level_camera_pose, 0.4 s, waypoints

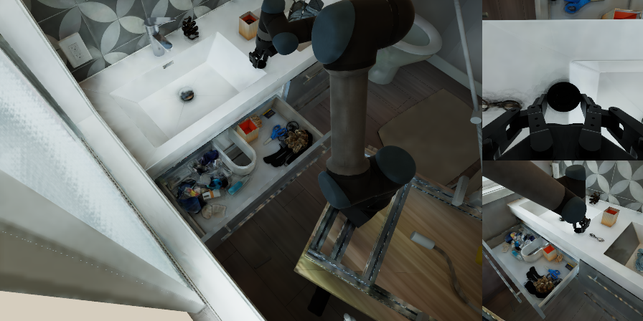R 100 960 956, -8 99 10, -75 0 -66, 48. Camera 983, 2 89 45, 100 -2 0
R525740489492599510425500434048

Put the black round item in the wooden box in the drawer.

R525741487507598519426518436058
